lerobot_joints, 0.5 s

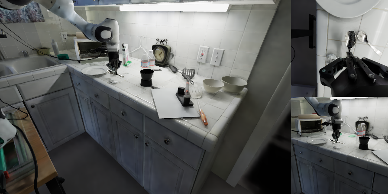R joints 16 35 -13 -93 9 126 82, 679 70 42, -2 0 -100, 98 17 -2, 6. Camera 133 -776 419, 62 60 -51, 70 -71 1
{"j1.pos": 16.5, "j2.pos": 34.7, "j3.pos": -12.9, "j4.pos": -93.3, "j5.pos": 8.7, "j6.pos": 125.7, "j7.pos": 82.1, "grip.pos": 7}

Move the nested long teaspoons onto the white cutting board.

{"j1.pos": 17.0, "j2.pos": 33.1, "j3.pos": -13.5, "j4.pos": -93.3, "j5.pos": 7.8, "j6.pos": 124.1, "j7.pos": 82.6, "grip.pos": 0}
